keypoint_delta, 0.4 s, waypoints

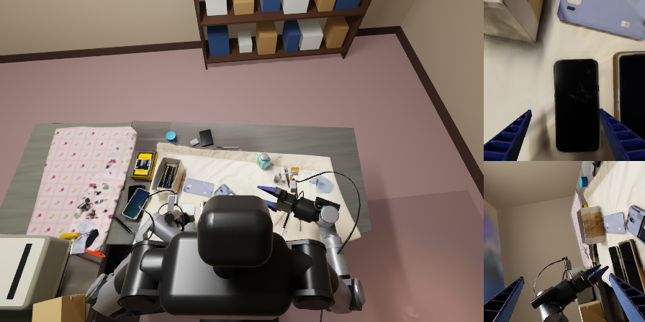R 72 1013 328, -88 12 46, 4 98 -17, 103. L -290 1180 269, -1 91 41, 100 -1 3, 84. Camera 1243, 0 90 43, 100 0 0

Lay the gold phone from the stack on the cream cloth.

R500500500500500500500500501 L384492532512499495502498510
